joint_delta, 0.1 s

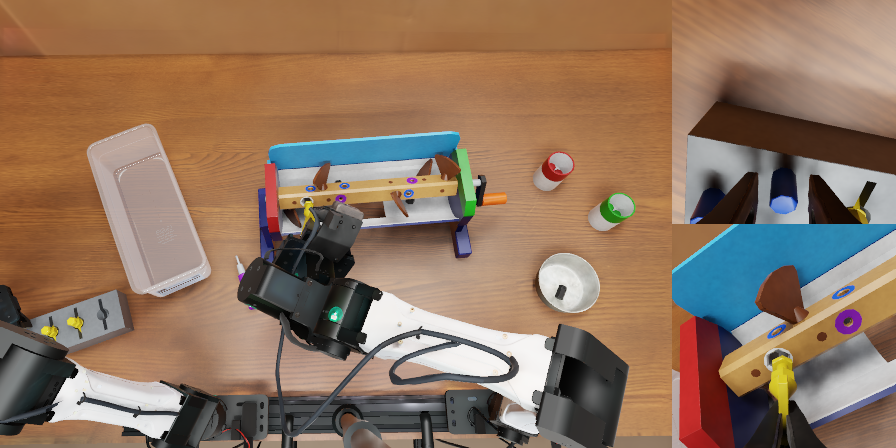R joints 68 96 71 -32 50 79, 275 70 212, 85 6 -52, -21 -88 -43, 3. L joints 65 114 82 -58 0 33, 154 583 67, 0 -1 -100, 52 -86 1, 25. Camera 29 40 917, 33 -1 -94, -2 -100 1

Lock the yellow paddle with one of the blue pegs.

R500502507499494498497 L501502498502500506499
